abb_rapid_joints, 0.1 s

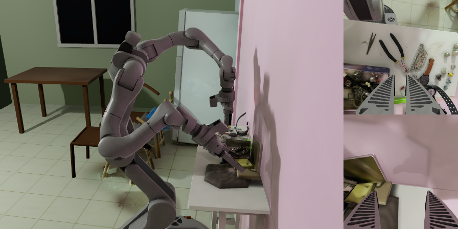R joints -96 -25 31 -151 74 -76 -34, 324 -314 142, 77 3 -63, 3 -100 -2, 119. L joints -42 33 129 -97 10 -34 -61, 351 166 102, 7 15 -99, 9 98 15, 29. Base. Camera 27 -1571 821, 0 94 -34, 100 -1 0
T_ROB_R: MoveAbsJ [-95.6,-25.3,31.4,-150.7,73.7,-76.2,-33.8], vmax, fine, tool0;
T_ROB_R: g_MoveTo 118.9;
T_ROB_L: MoveAbsJ [-41.5,33.3,129.1,-97.2,9.7,-34.4,-61.5], vmax, fine, tool0;
T_ROB_L: g_MoveTo 28.8;
Set_base [0.0,0.0,0.0];

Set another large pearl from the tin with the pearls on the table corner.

T_ROB_L: MoveAbsJ [-39.2,24.9,126.7,-91.6,6.1,-32.6,-64.2], vmax, fine, tool0;
T_ROB_L: g_MoveTo 29.8;
Set_base [0.0,0.1,0.0];
